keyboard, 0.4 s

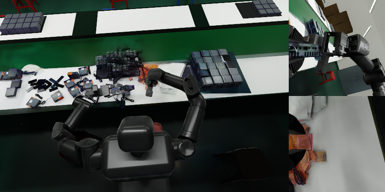R 33 1157 732, 5 93 35, -99 -1 16, 28. L -180 1013 613, 98 0 18, 17 31 -93, 28. Camera 1232, -2 88 48, 100 2 0

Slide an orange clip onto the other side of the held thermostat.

R> a14 r26 s23 i11 q10 j1 x28 L> x28
